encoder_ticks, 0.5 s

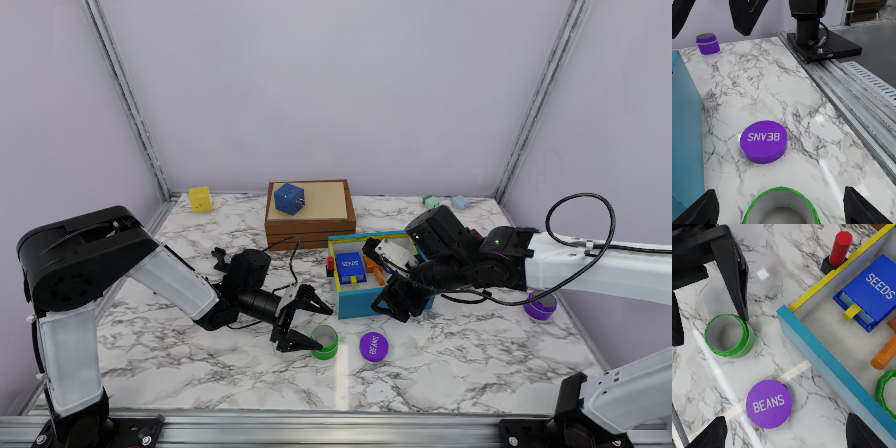R joints 53 78 55 -29 -5 -1, 206 -102 154, 30 54 -79, 83 -55 -6, 68. L joints -45 110 39 44 56 26, 181 21 79, -23 -94 -27, -97 25 -4, 77. Camera -180 1 658, 76 -1 -64, 0 -100 1
2653,2933,2669,1721,1988,2042,68,1538,3300,2486,2544,2679,2342,77

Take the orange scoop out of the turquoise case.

2597,3079,2869,1548,2063,2218,44,1538,3298,2485,2544,2679,2342,77
